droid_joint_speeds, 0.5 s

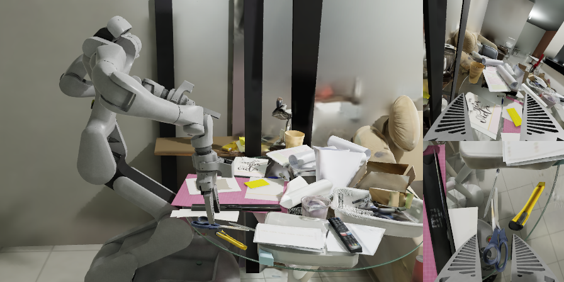R joints 20 -79 -120 -123 139 -27 -57, 397 -289 46, 15 -1 -99, -13 -99 -1, 70. L joints 141 -18 -8 -167 -18 31 -11, 359 252 245, 94 -1 -35, 12 -93 34, 119. Camera 541 -1764 865, -10 93 -34, 99 10 0

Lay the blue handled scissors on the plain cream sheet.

[0.14, 0.09, -0.26, 0.05, -0.04, 0.10, 0.11, 0.41, 0.00, 0.00, 0.00, 0.00, 0.00, 0.00, 0.00, 0.01]
